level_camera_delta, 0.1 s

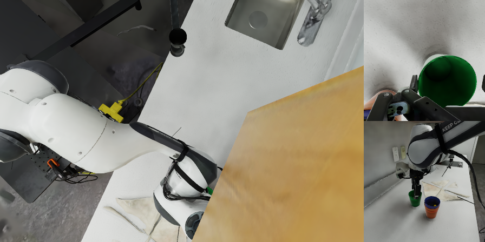R 81 891 -209, 12 99 -5, 18 -7 -98, 88. Camera 966, 0 100 7, 100 0 0

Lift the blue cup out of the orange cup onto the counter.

R483468513498500497500
